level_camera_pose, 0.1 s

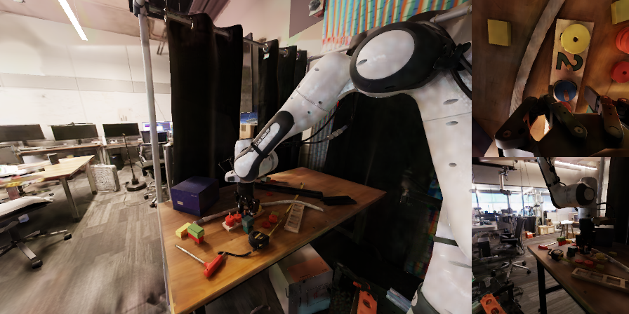R 34 429 636, 1 100 1, 65 0 -76, 52. Camera 457, -1 24 97, 100 3 0
R508607409501600501565500424052

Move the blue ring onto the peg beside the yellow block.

R507608409500600499565500424052
